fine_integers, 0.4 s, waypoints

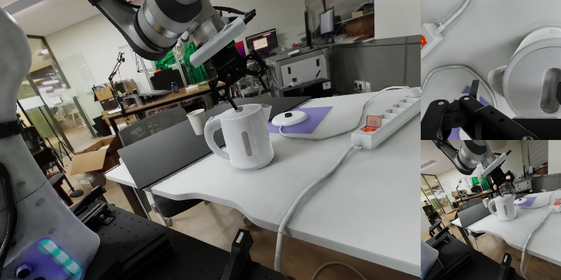R 494 -154 182, 14 -30 -95, -44 84 -33, 89. Camera 1 -415 307, 70 63 -34, 56 -78 -29
49399,-15418,18182,-7214,29464,-4991,8860

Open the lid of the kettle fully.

50374,-15715,18446,-7129,29323,-5127,8840
